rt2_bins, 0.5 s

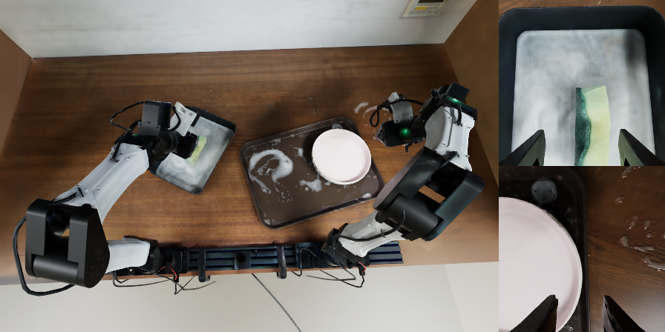R 316 -417 126, 35 16 -92, 23 -97 -8, 29. L 335 145 106, 48 -27 -83, -48 -88 1, 48. Camera -44 -24 843, 36 -1 -93, -4 -100 -1

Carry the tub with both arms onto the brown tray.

0 120 179 132 130 128 110 176 149 143 132 124 140 129 124
